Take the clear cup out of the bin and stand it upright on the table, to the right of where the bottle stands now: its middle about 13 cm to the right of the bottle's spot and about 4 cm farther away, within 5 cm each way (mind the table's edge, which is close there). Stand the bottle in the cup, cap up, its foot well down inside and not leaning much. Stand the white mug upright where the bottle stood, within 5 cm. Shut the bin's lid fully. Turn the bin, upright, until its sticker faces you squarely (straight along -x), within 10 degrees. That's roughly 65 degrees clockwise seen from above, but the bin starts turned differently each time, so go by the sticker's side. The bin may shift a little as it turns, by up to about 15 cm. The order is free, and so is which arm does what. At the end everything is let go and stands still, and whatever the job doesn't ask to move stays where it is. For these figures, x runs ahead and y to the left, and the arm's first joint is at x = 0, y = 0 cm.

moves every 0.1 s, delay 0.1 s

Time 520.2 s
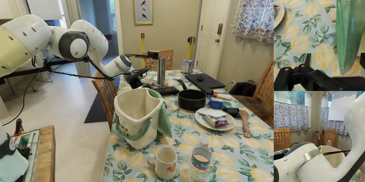C526 R513621452549564441415522453083e429518401

R500513497
R499511498
R498511499
R497510500
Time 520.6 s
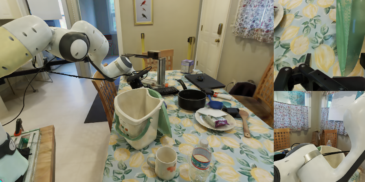C526 R514622451549564441414522453083e429519401

R497510500
R497509500
R498507500
R498504500
R499501500
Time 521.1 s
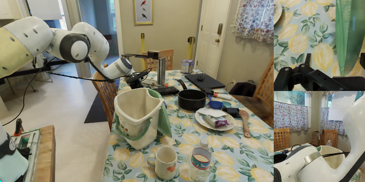C526 R514624451549564441414522453083e429520401

R498500501
R498499501
R498500500
R498500499
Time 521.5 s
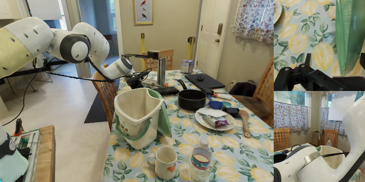C526 R514624451548565441414522453083e429520401

R498500499
hold
hold
hold
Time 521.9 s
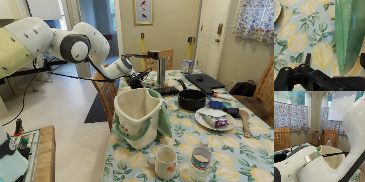C526 R513624451548565441414521453083e430520401

hold
R507498502502501495500
R514497505505501491500
R525495509509502484500
R534493512512502478500
R538488514513502474500
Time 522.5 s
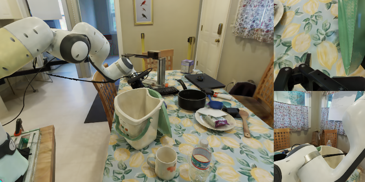C526 R518624453552565445415531457083e430520401

R539484516513502473500
R538479517513501472500
R538476518514501472500
R537470518514501472500
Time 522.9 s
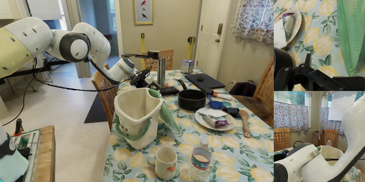C526 R528619457565559451424555465083e429520401

R536466517514501472500
R533462516514501472500
R529458515513501472500
R524457513513501472500
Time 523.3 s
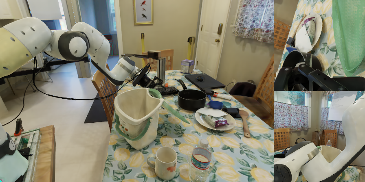C526 R538610460576548457439575476083e428520402

R520456512513501472500
R515456510513500472500
R512455508513500472500
R508452505514500472500
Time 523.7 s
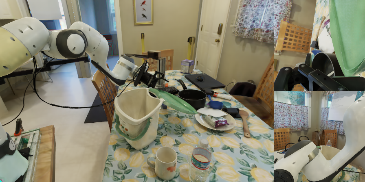C526 R544599463585533460459590487083e426520404

R504450502515501473500
R499445498516502475500
R495440495518503477500
R490439492519505479500
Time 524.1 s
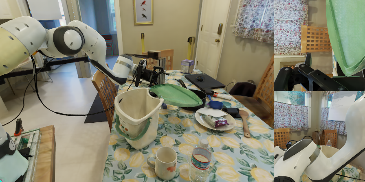C526 R546588464590520461480598504083e423517405

R487439489520507481500
R483443486520509482500
R480448483520510483500
R477453481520511484500
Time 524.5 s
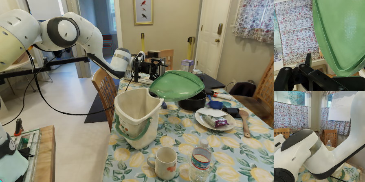C526 R543573462589513457498597524083e419510405

R474457479521511485500
R472463478522511486500
R470468477523511487500
R470474477523511489500
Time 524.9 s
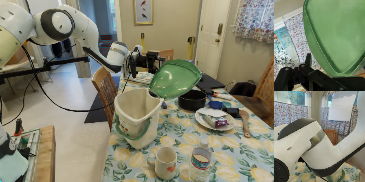C526 R538563458585512450513589544083e416503404

R471479477523511490500
R472484478523512492500
R472488479524512492500
R472490480524513493500
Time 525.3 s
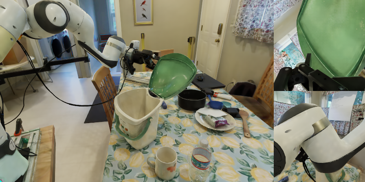C526 R532560454580519444525575561083e414497403

R472492480524513493500
R471492481524513494500
R471492481524513494500
R469491480524513495500
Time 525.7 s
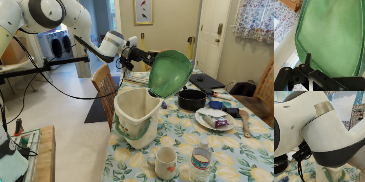C526 R526559451574529440537557574083e412492400

R466490479524512496500
R464486478525511498500
R462483479526509500500
R461480480527507502500
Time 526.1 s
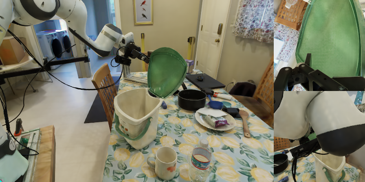C526 R518557448568542440547538580083e410483395

R459480479528505504500
R454486475528505503500
R449492471527505502500
R458498474520504501500
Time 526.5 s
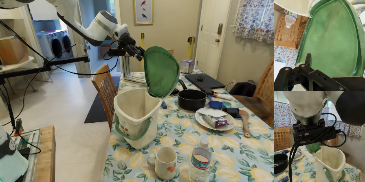C526 R509551445563559450551517584083e405471384

R457507473520503498500
R457515473522502495500
R455523471523500493500
R454525469522497491500
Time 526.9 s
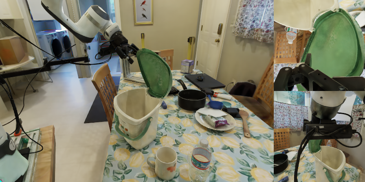C526 R499554441564567461553499585083e400462372

R462520471517496492500
R462522479513492493500
R462525489509489494500
R465524495507488494500
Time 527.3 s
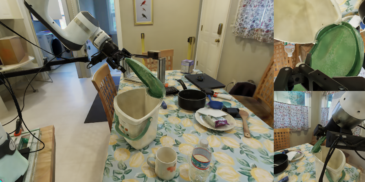C526 R489562437570567475547483587083e396457363

R466528501504487494500
R468529507501486494500
R472527509500487494500
R476532503497487496500
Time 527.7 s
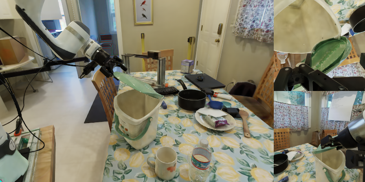C526 R480570439576564485535481592083e394456362

R479538498494487497500
R484535494493489498500
R486537492491489500500
R488538491489487500500
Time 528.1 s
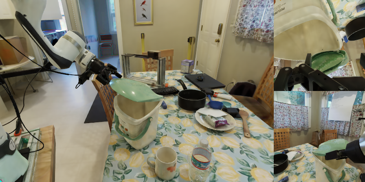C526 R474581438578562489524488596083e395458366

R489538491490488500500
R490538491491490500500
R487535494494494500500
R484532498498496500500
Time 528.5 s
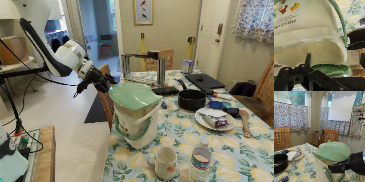C526 R471592435578562489515498599083e396460371

R479527500
R476522501
R472508497
R470494493501499497500
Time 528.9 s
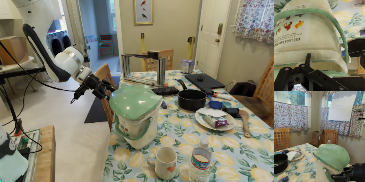C526 R464600436577563490513499599083e396462374

R474472486501499497500
R476454480501500497500
R483437476
R487427473
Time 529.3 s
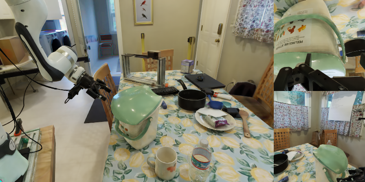C526 R458593435578562491513498599083e393459369

R491442476
R493462479
R494482482
R496494485
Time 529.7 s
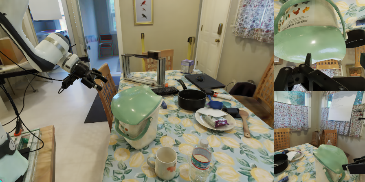C526 R457579432578562492513496599083e388454357

R497498488
R498498492
R498496496
R499496499
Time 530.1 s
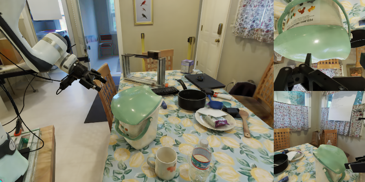C526 R456579429579561491513498599083e387453354

R499497501
R500498501
hold
hold
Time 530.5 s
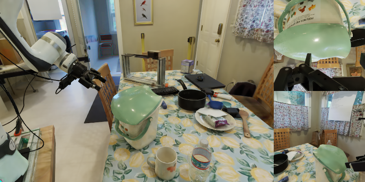C526 R456578429579561491513498599083e387453353

hold
hold
hold
hold
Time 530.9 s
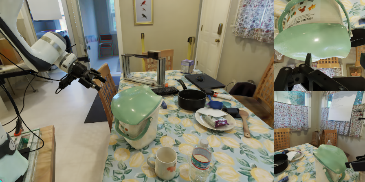C526 R456578429579561491513498599083e387453353

hold
hold
hold
hold
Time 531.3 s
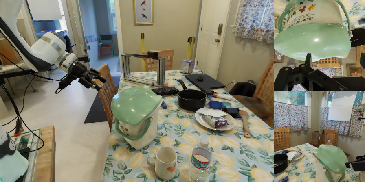C526 R456578429579561491513498599083e387453353

hold
hold
hold
hold
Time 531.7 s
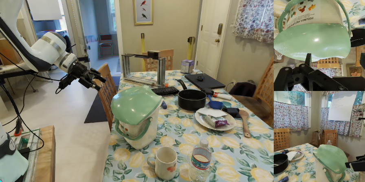C526 R456578429579561491513498599083e387453353

done
